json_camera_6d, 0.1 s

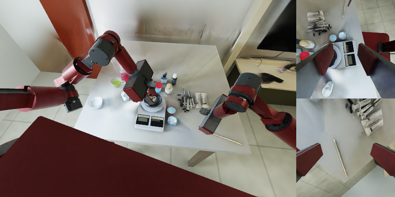R 282 97 673, 11 28 95, 57 -80 17, 92. L 19 -4 623, 47 62 62, -28 78 -56, 45. Base. Head 20 54. Camera 711, 1 -58 -81
{"right": {"position": [0.282, 0.097, 0.673], "rotation": [-0.813, -0.526, 0.251, 0.572, -0.803, 0.170], "gripper": 0.092}, "left": {"position": [0.019, -0.004, 0.623], "rotation": [0.834, -0.091, -0.544, -0.283, 0.776, -0.564], "gripper": 0.045}, "base": [0.000, 0.000, 0.000], "head": [0.341, 0.949]}

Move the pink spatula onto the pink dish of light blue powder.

{"right": {"position": [0.283, 0.096, 0.675], "rotation": [-0.809, -0.530, 0.255, 0.576, -0.800, 0.167], "gripper": 0.092}, "left": {"position": [0.019, -0.004, 0.623], "rotation": [0.834, -0.092, -0.544, -0.283, 0.776, -0.564], "gripper": 0.044}, "base": [0.000, 0.000, 0.001], "head": [0.341, 0.949]}
